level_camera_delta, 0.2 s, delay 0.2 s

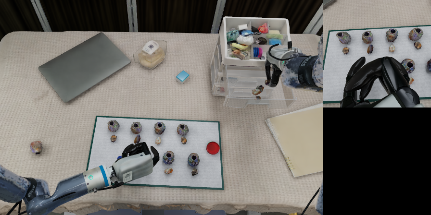R 328 660 456, -20 95 -22, 9 25 96, 16, tips -14 99 108, -30 119 133, -30 80 81, -46 82 72, -61 84 62. L -49 784 299, 4 74 67, 100 3 -9, 52, tips 24 92 119, 42 137 132, 35 83 75, 52 79 71, 66 78 58. Camera 871, 1 87 49, 100 -1 0

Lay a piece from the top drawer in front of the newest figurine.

R405491449506471518484t500500500i500501500r500500500 L473496518466451509507t500501499i500500500m500500500
